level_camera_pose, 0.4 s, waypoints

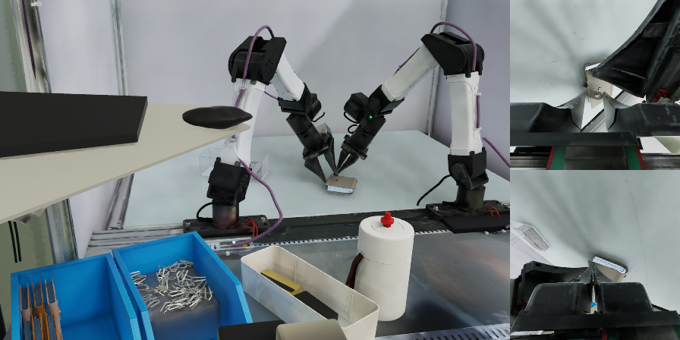R 244 501 1353, -49 86 10, 81 50 -31, 0. L 214 493 1313, 57 82 0, 79 -55 -26, 33. Camera 534, 0 35 94, 100 0 0
R561625588451586510581550469000 L553623578557582500579445474033

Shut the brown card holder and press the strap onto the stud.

R563629588456589511583545467000 L555621578560580501576442471026
